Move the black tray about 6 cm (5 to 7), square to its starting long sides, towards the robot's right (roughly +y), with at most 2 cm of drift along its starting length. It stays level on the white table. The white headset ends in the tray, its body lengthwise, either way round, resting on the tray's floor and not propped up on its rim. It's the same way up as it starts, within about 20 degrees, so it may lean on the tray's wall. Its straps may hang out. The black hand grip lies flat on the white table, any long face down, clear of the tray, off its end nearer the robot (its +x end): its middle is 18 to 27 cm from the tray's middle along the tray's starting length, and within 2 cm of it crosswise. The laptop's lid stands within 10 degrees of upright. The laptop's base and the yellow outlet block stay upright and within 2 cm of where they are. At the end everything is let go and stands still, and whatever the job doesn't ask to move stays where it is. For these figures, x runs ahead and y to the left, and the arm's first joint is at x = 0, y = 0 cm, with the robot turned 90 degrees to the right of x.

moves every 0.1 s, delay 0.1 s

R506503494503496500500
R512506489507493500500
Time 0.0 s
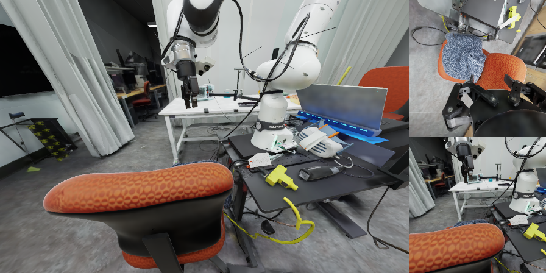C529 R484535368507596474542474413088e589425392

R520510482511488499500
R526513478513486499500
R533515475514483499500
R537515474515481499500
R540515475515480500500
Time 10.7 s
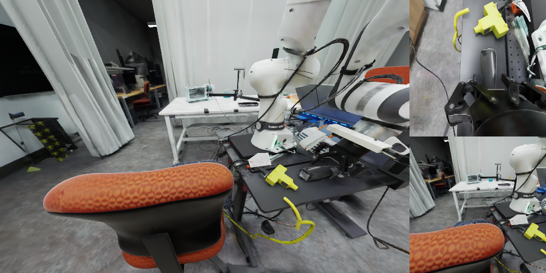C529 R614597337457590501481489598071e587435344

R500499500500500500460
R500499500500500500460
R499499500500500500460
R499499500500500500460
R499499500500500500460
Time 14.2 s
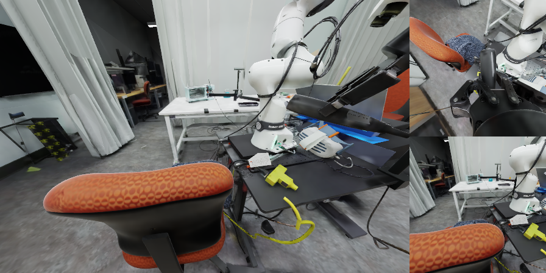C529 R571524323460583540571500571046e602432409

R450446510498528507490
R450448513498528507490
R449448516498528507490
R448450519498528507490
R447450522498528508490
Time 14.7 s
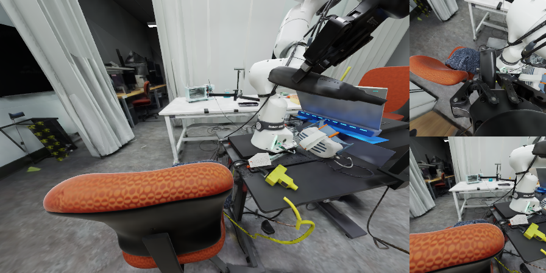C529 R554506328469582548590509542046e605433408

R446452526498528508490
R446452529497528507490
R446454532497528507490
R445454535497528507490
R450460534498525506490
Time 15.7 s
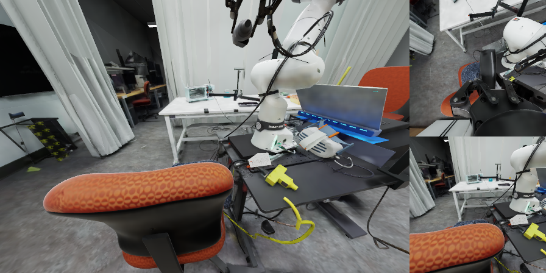C529 R523479350487585552596524485046e609432402

R464476530500517503490
R468480526501514502490
R466481527500515502490
R465481528501515502490
R462479532500516503490
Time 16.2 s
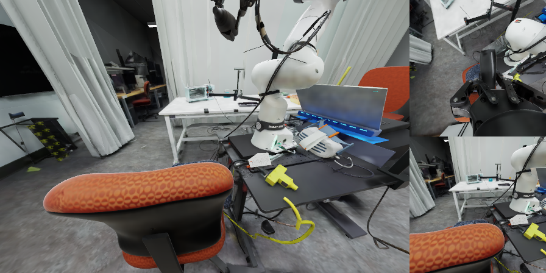C529 R515473359491586550591527469046e609432400

R467482527501514502490
R467483529501514502490
R466483531501515502490
R463481535500516502490
R468485530501513501490
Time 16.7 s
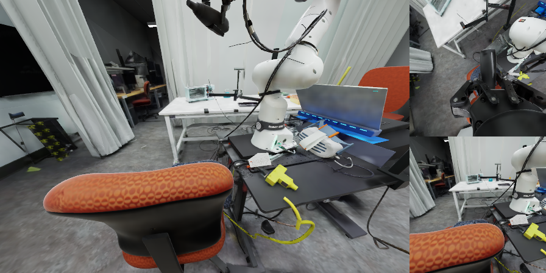C529 R507467370495588548584530455046e607431398

R467485532500513501490
R466485534501514501490
R463483538500515502490
R467486531501513501490
R466487533501513501490
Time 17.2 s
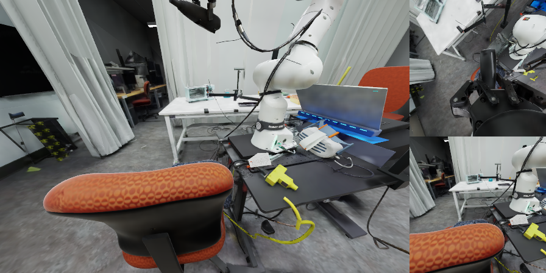C529 R499461381499589545576530442046e604429395

R465487535501513502490
R462486540500514502490
R466489534501512502490
R465489536501512502490
R463490538501511502490
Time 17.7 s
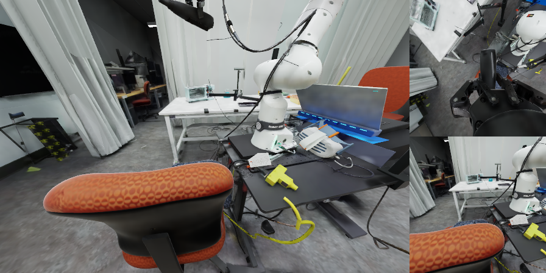C529 R492457393503591542566529431046e599427393

R461489542500512502490
R465491536501510502490
R464491539501511501490
R464491541501510501490
R461490546501511501490
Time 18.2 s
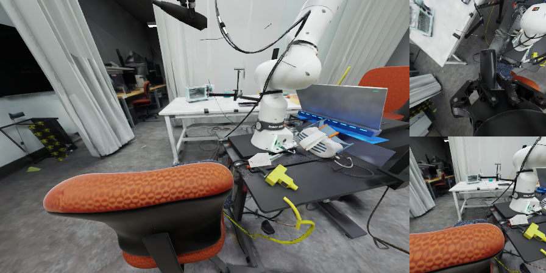C529 R485453404505592538556529423046e593425392

R466492539501509501490
R466493541501509501490
R465493542501509501490
R463492546500510501490
R467494539500508500490
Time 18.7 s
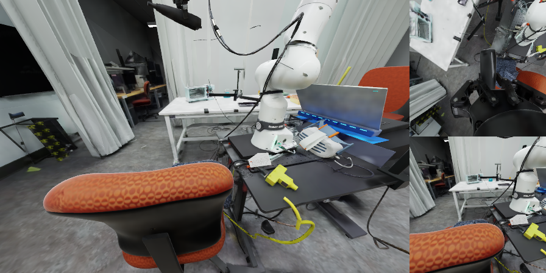C529 R478449417506593535546529416046e585424391

R467495540499508500490
R466496542499509500490
R465495544499509501490
R467497540500508500490
R469498536501507500490
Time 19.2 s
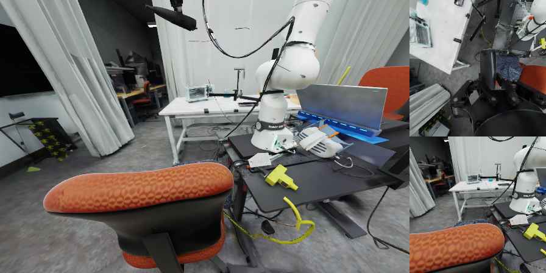C529 R472446431507595531536527411046e575424390

R472499531501506500490
R474499528501505500490
R476500526501504500490
R478500524501504499490
R480501521501503499490
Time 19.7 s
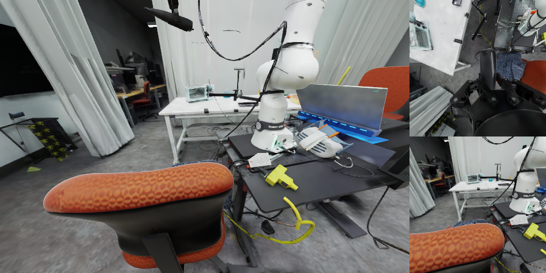C529 R467444439507595529530526408046e567424390

R482502520502503498490
R483503519502503498490
R484504518502503498490
R485504517501503498490
R487505515501502498490
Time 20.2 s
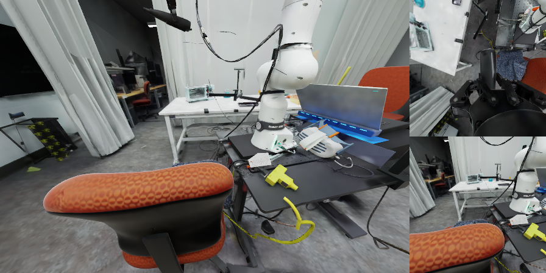C529 R464443443506596528528526407046e563425390

R489505512502502498490
R490505510502502497490
R491505509502501497490
R491506509502501497490
R492506509502501497490
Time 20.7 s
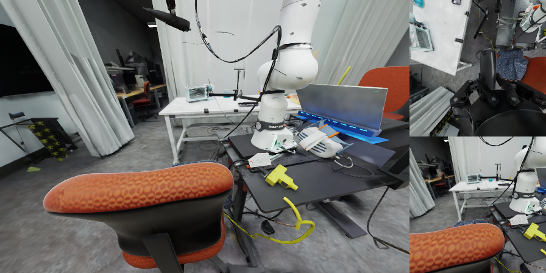C529 R463443444506596528527526407046e561425390

R493506508501501497490
R495505506
R497502503
hold
R502498499
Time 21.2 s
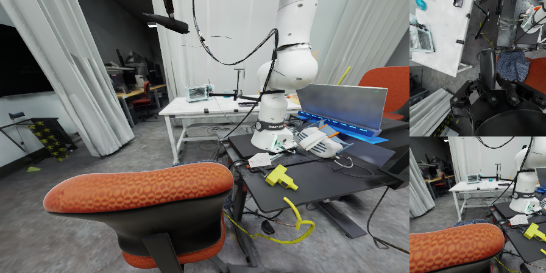C529 R461445447509595530527526407046e557426390

R503498498
R503499499
R502500499
R502501499
R502501499
R502501499
R502501499
R501502499
R501502499
R501503499
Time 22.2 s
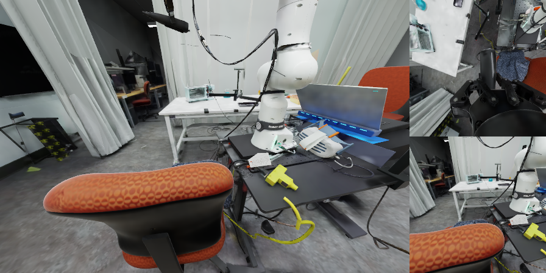C529 R461444447509595529527526407046e556426390

R501502499
R500502499
hold
hold
hold
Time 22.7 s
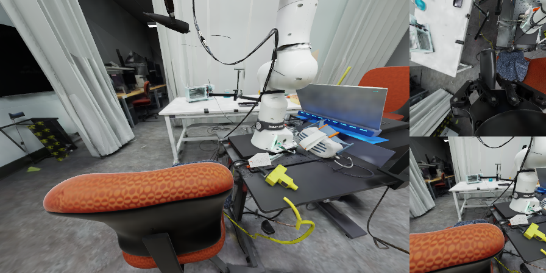C529 R462445447509595529527525407046e557426391

hold
R498499499
R498500503e500500500
R497504512502499500490e499500501
R497509526502497499490e496501503
R497516545503495497490e493502506
R500522566504494496490e489504510
R503529585505492494490e485506514
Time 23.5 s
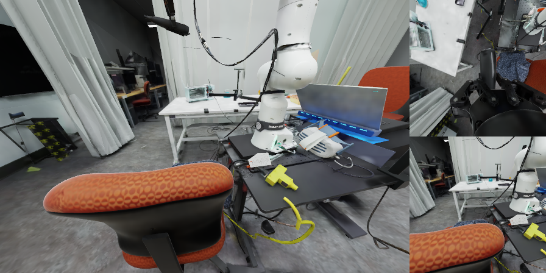C529 R461447452508595530531526408046e557427392

R508536600505490492490e482508518
R516542611505489490490e480509523
R526547620504487488490e480511528
R538552627504486487490e482512534
R530538592503490490490e487510526
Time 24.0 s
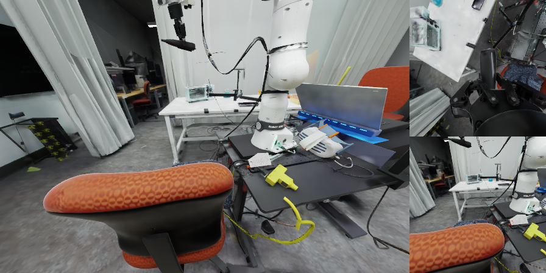C529 R468462489512593534545526414046e553428398

R541541594502489490490e490511530
R554546599500487489490e495512534
R575555613499485487490e500514541
R562544588499489490490e500512534
R575550589498489490490e505513537
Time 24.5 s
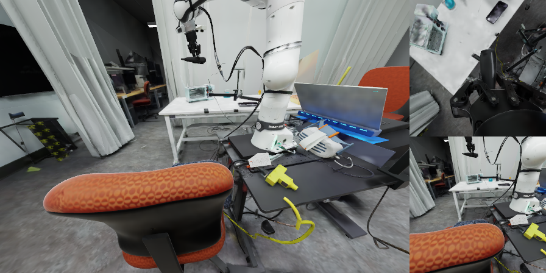C529 R488479526519591536560519422047e552432409

R585554587498487490490e510514539
R605561590497485489490e518515543
R584547567497489491490e514512534
R592550562496489492490e519514534
R596550556496488492490e523514533
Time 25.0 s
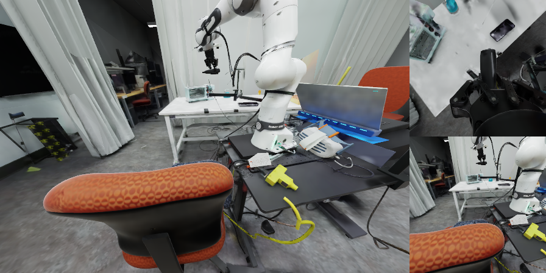C529 R522499555523590536572508432047e557436422

R608555554496487493490e529515534
R584542540497491494490e523512526
R586542534497492495490e525513525
R582540527497491495490e526512522
R583539523497491496490e528512521
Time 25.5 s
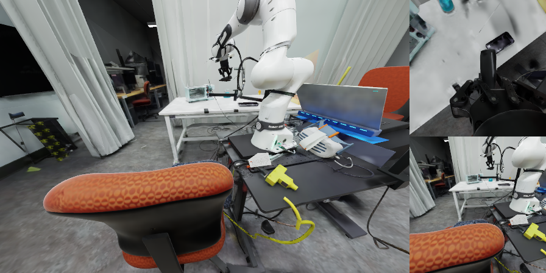C529 R556516570525590535581500441047e566440432

R582537519497492496490e528512519
R570531515497494497490e525511516
R548522510498496498490e518509512
R526513507499497498490e510506508
R512507505
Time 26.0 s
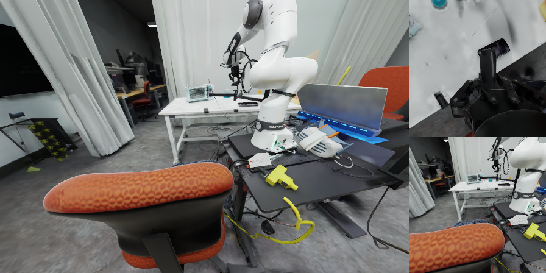C529 R580527574525591534585496448047e574443436

R507504504
R509504503
R512504503
R512504503
R510504503
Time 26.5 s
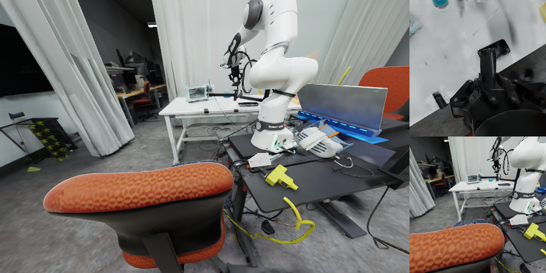C529 R581528575525591534586495449047e575443437

R505503503
R501501503
R499499502
R498498502
R498498502
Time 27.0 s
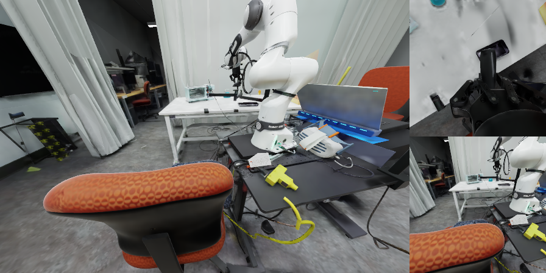C529 R583529575526591534586494449047e576444437

R499498502
R499498501
R500499501
hold
hold
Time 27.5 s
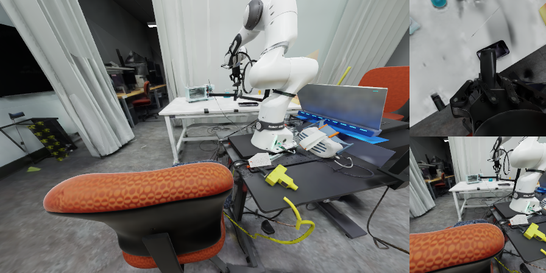C529 R583528576526590534586495449047e575444438

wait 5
R497514504
R493527509499502500490
R490537513
R488544517500503500490
R487546520502504500490
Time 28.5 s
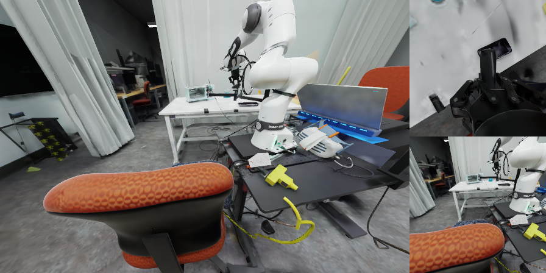C529 R581535577526591532586494449047e575447441

R488543522503504500490
R489542523503504500490
R490541524503504500490
R491539524503504500490
R491540524503503500490
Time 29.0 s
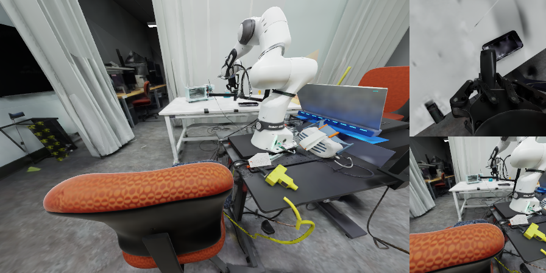C529 R576553582526592530584493447047e573457450

R491541524504503500490
R491538522504503500490
R492540521504503500490
R492539520503503500490
R494531518503503499490
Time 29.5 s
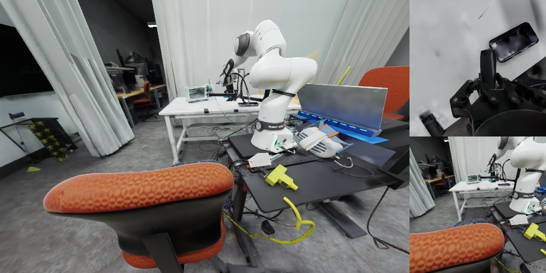C529 R572568587527592530583494445047e570469457

R496528515503503499490
R498525513503502499490
R499522511503502500490
R500516509503502500490
R500513508504502500490
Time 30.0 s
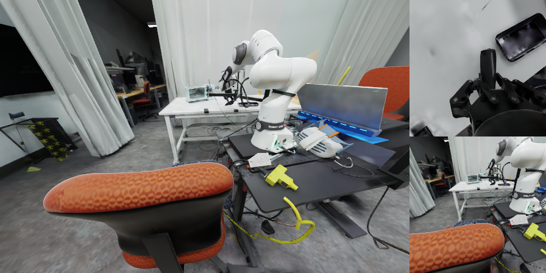C529 R571579590527592529583493444047e569479461

R500511506504502500490
R500510505503501499490
R500510504503501499490
R500510504503501500490
R500510504503502500490
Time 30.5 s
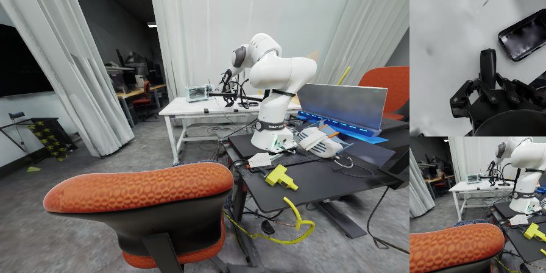C529 R571584591527591530583493444047e569482462

R501509504503502500490
R501506504503501500490
R501503504503501500490
R501501504
R501500504
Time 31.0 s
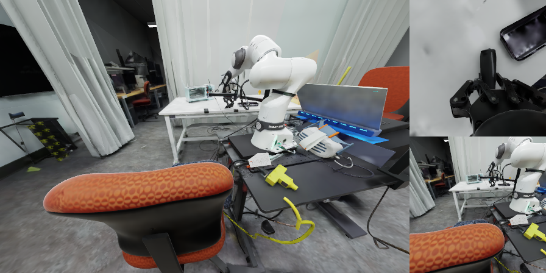C529 R571586591527591530582494444047e569484462

R501500503
R501500503
R501501502
hold
hold
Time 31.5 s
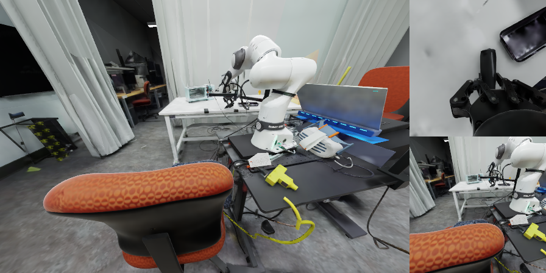C529 R571586592527591531582495443047e569484462

hold
hold
hold
hold
R500499499500500500540
R500499499500500500540
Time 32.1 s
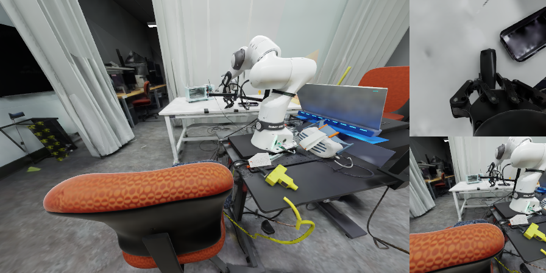C529 R571586592528591532582495443047e568485462

R500499498499500500540
R500500498499500500534
R500500497499500500525
R500500497499500500517
R500500497499500500508
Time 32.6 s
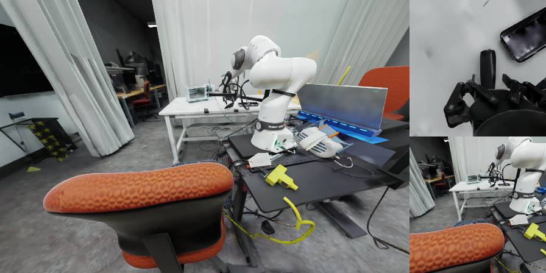C529 R571586593528590532582495443083e568485462

R500500497
R500500497
R500500497
R500500497
R500500497
R500500497
R500500497
R500493498
R499485499
R499471499
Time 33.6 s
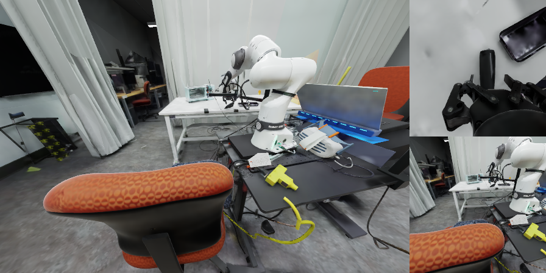C529 R571586592528591532582495443088e568484462

R499460499
R498448498
R498440497
R498439496
R498441496
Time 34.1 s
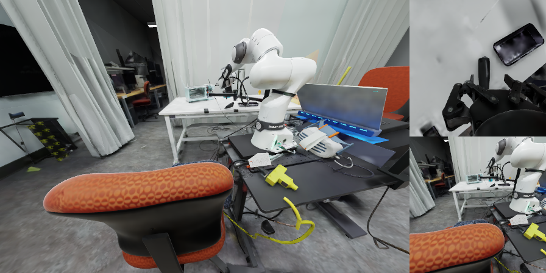C529 R571568593530590532581494442088e568476459

R498463496
R498483496
R498500497
R498508499
R498508500
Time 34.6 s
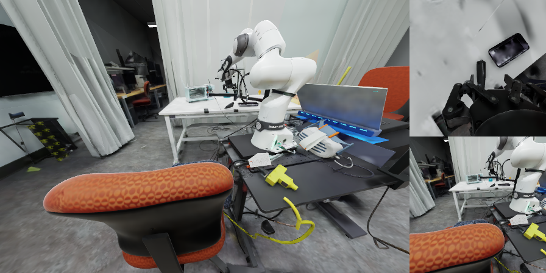C529 R571555592530590532581493442088e569468456

R498505502
R499503504
R499501505
R500501505
R499500505
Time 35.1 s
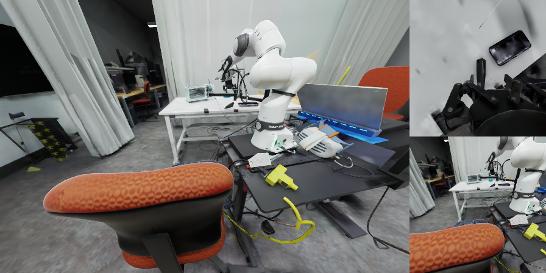C529 R571556591528591530582494443088e569468456

R499500505
R499500504
R499501504
R499501503
R500501503
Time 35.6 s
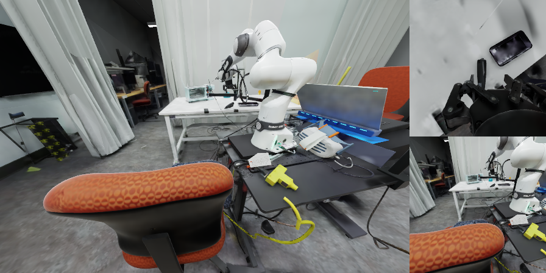C529 R571556591528591531582495443088e569468456

R500501502
hold
hold
hold
hold
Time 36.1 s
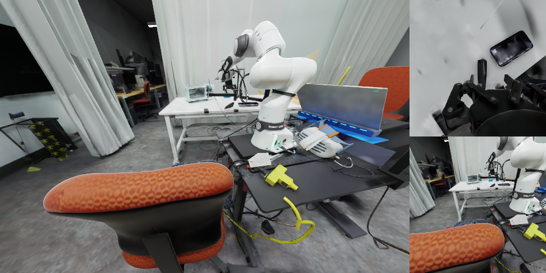C529 R571556592527591532582495443088e569469457

R502500499e499500500
R506504497499503501500e499501500
R512509493498506502500e498501500
R520514490497510503500e497502500
R527517486496513505500e496502500
R531518482495516506500e494501500
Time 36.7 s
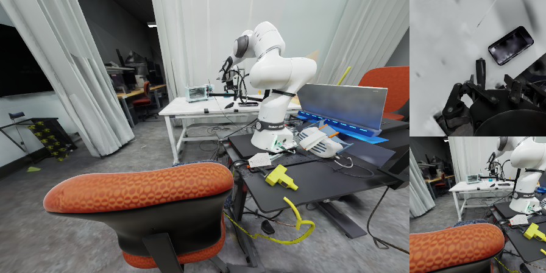C529 R574559591525592529578498438088e569470457

R535517479495519507500e493500499
R538515476495521508500e491498498
R540511475496523509500e491496497
R541505475497524510500e490494496
R541499477499525510500e490492495
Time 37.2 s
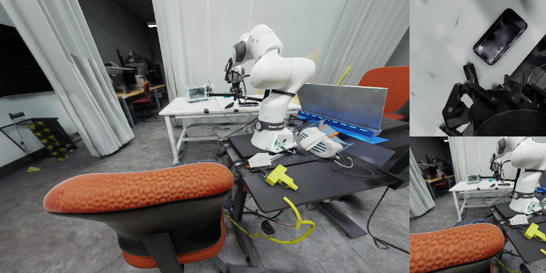C529 R588566586519596520560505420088e568472458

R540492480501525511500e489491494
R538485483503525511500e488490493
R536479486505525512500e487490493
R533473489507524512500e487489492
R530469492508522511500e487489492
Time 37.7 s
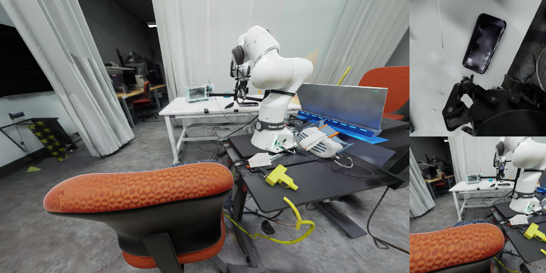C529 R604561584510597522529519406088e566471457

R526466494509519510500e487489492
R522465496509517510500e487489492
R517466496508515509500e488490492
R513470496507512508500e489491493
R509476495506509506500e490492493
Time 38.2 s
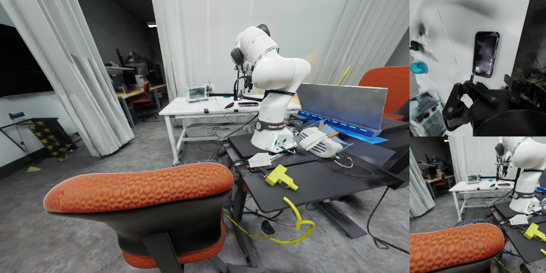C529 R615548586504594535503535406088e564469456

R504484493503506504500e491493494
R500493491501504503500e492494495
R497498490
R496501490
R497501490
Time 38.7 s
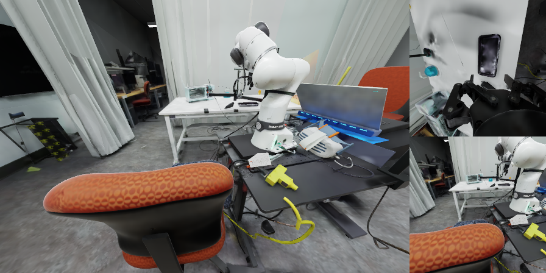C529 R618542587502591541496541409088e563468455

R497500490
R497499491
R497498493
R497498496
R498497497
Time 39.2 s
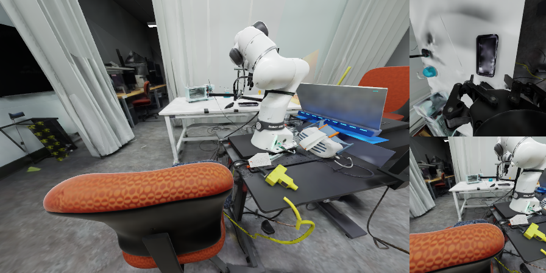C529 R617543585503592539495539408088e561468455

R498497498
R499497499
R499498500
hold
hold
